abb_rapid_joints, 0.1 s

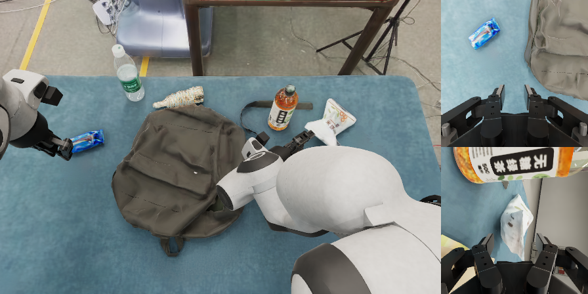R joints 7 31 7 -129 -108 114 23, 589 -288 83, 58 -74 -34, 21 -27 94, 62. L joints -4 -8 12 -131 2 123 -23, 487 322 274, 0 0 -100, -27 -96 0, 30. Camera 243 -37 876, 39 0 -92, -1 -100 0
T_ROB_R: MoveAbsJ [6.9,30.5,7.2,-128.8,-107.5,114.2,22.7], vmax, fine, tool0;
T_ROB_R: g_MoveTo 61.9;
T_ROB_L: MoveAbsJ [-4.1,-8.3,12.2,-131.1,2.1,123.1,-22.6], vmax, fine, tool0;
T_ROB_L: g_MoveTo 29.5;

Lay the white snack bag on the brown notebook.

T_ROB_R: MoveAbsJ [6.3,31.2,6.6,-127.9,-108.4,114.8,22.7], vmax, fine, tool0;
T_ROB_L: MoveAbsJ [-4.0,-8.1,12.1,-131.1,2.0,123.2,-22.7], vmax, fine, tool0;
T_ROB_L: g_MoveTo 29.6;
